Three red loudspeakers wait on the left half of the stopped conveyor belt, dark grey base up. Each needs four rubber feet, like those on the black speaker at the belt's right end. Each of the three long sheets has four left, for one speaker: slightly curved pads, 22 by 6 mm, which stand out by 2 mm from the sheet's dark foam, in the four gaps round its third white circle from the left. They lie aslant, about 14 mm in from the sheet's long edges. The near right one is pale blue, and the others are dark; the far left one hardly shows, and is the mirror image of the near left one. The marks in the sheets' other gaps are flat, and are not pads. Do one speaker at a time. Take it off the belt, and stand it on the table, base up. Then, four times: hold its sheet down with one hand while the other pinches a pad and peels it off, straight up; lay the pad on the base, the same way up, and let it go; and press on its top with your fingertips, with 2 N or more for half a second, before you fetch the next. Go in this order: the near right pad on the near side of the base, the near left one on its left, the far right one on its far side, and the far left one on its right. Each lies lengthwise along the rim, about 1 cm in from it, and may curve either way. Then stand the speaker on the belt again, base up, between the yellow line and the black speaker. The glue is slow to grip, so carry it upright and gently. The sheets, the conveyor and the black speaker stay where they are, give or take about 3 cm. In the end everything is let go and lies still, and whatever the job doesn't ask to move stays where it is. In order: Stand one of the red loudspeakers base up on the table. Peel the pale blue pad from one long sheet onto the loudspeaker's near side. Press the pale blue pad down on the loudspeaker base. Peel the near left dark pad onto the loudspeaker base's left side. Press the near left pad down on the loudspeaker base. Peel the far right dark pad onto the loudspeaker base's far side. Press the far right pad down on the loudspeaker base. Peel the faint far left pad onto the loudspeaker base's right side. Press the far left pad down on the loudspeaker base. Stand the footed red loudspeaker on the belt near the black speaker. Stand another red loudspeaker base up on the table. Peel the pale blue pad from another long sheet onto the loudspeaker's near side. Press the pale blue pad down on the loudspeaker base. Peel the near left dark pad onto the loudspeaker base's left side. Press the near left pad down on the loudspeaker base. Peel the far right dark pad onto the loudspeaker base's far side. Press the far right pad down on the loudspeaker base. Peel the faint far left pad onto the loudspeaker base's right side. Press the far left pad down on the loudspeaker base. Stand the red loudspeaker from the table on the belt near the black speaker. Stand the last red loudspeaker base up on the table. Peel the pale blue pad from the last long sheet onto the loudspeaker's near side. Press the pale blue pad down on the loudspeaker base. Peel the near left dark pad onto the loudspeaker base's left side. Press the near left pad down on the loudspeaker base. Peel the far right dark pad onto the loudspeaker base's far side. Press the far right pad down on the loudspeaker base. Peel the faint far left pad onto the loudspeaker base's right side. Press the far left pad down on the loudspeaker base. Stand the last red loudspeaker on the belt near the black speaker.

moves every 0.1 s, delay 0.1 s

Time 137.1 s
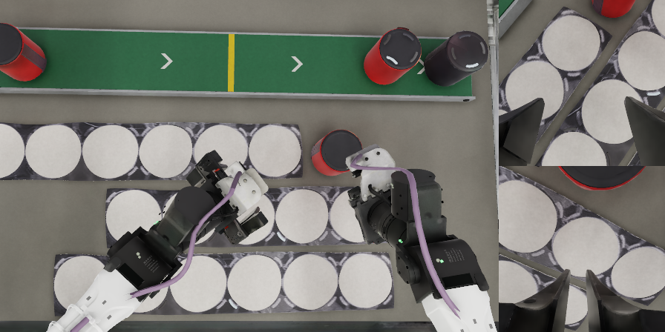C584 R559697251480591537590501544018 L506694261566559548561497421091

R461507484498496498500 L460496489503506498500
R461510485498496498500 L461497488503506499500
R462513486497496498500 L462498488503507499500
R462516487497496498500 L461499488502507499500
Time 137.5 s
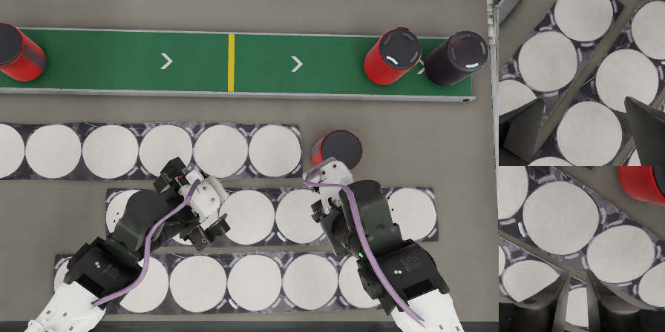C584 R545699246478592533585501553018 L492695258566559547560497420091

R462517488498496498500 L460501487502507499500
R462515490500496498500 L461504485501507500500
R473509496 L475503486500507500500
R478509499501498499500 L480503486499508500500
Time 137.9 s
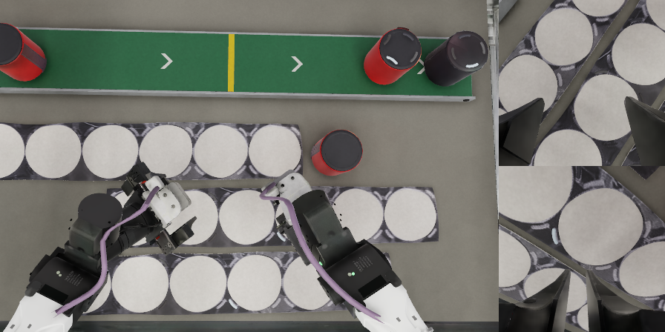C584 R533704241478594527580502560018 L478696257567557548559498419091

R482509501501498499500 L482504486499508500500
R480510501501497499500 L479506485498507501500
R479508500502496500500 L480506485498506501500
R484502504503498501500 L488503487498506500500
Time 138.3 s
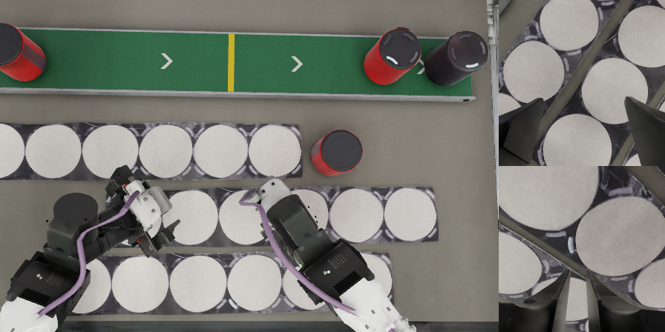C584 R528709238479595523578502563018 L471697255568558546557499418091

R489501506504499501500 L491504487498506500500
R492502507503500501500 L492503487498505500500
R493505506 L491503488498505500500
R494506504502499500500 L491503488498504500500
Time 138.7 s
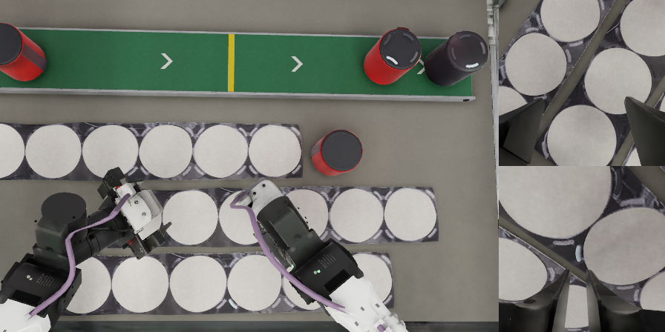C584 R525711239478595523576502565018 L468698254568558545555499417091

R495507503 L491503489497504500500
R496508502 L492504488497505500500
R497507501 L494503488497505499500
R498506499 L497501489498504499500
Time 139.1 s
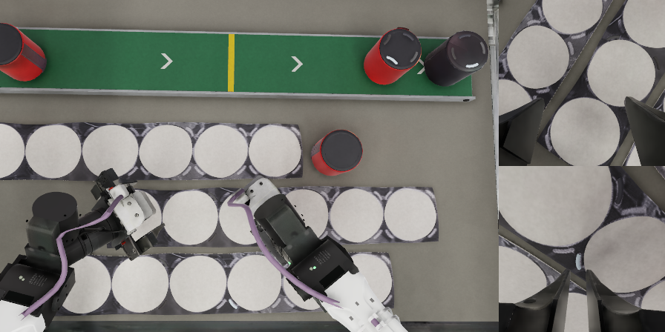C584 R524713240478594524576502565018 L465699254568559544555500416091

R499504498 L500501489498504499500
R499502499 L501500489498503499500
R500502498 L501500490498503499500
R500502498 L501501490497503499500
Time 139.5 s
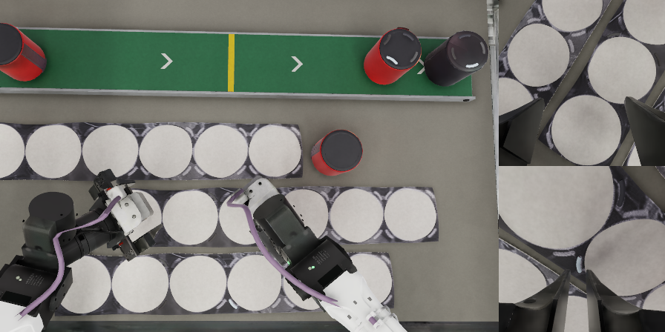C584 R524713240477594524576502565018 L464699254568559543554500416091

R500502499 L501501492498503499500
L500501494
L500501497
hold
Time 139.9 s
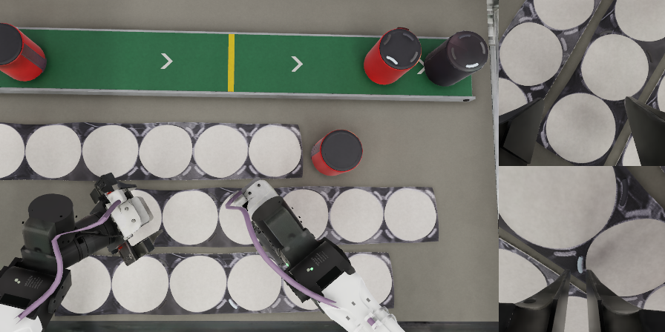C584 R524714240478594525576501565018 L465699251570559540552498414091

hold
hold
hold
R499504502500499501500 L492502499500499500460
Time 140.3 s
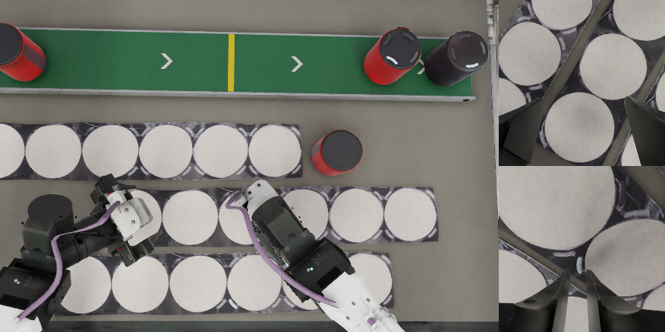C584 R524714240478594525576500565018 L465699251570559540551498414091

R498508505 L484505497500499500460
R499510504 L475515493500500500460
R500509503 L471523490500501500460
R501506502 L476525490500502500460
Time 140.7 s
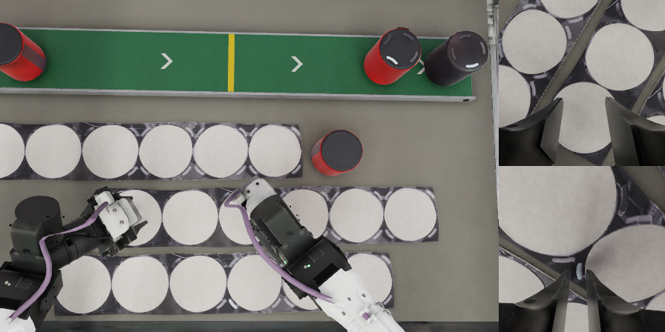C584 R524716240478594525576500565018 L459702250569559542554497416040

R501504502 L482524493501503500468
R501504501 L489522497502504499488
R502504500 L492521499502504499500
R502504500 L494518500503503499500
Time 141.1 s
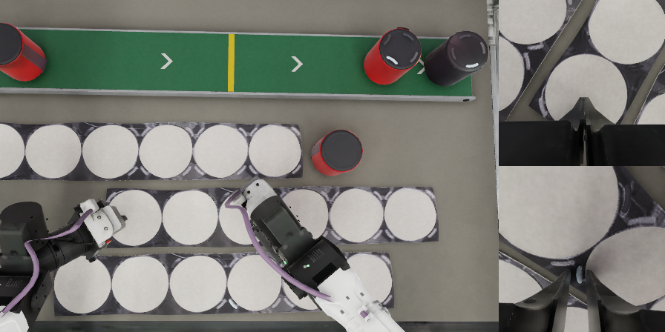C584 R523717240478594525576500565018 L451710247569561540554495416000

R502504500 L497510502504503499500
R502503500 L500508504504502499500
R502503500 L501508505503502500500
R502503501 L502508504
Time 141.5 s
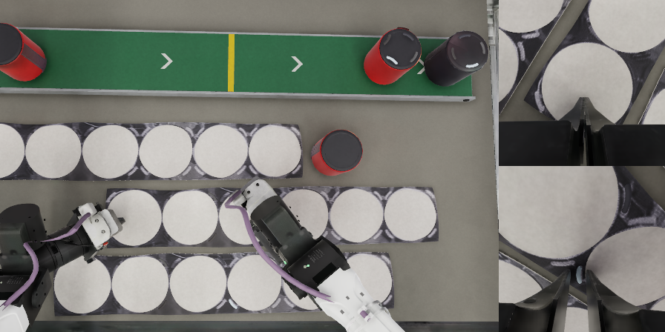C584 R523718240478594525576500565018 L450714246569560540553496415000

R502503500 L502509503
R502503500 L502509503
R502503500 L502510503
R502503500 L502511503
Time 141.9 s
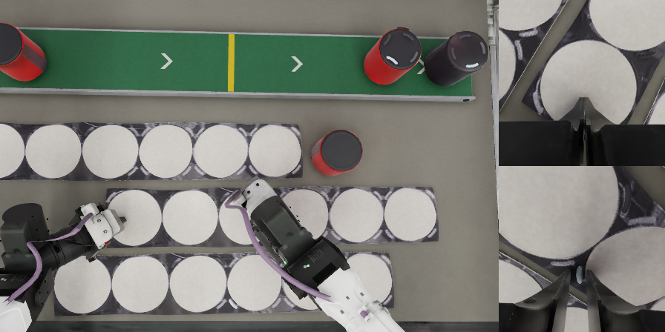C584 R523718240478594525576500565018 L450716246569560540552497415000

R502503500 L502508503
R502503500 L501508502
R502504500 L500508500
R502504500 L500508500
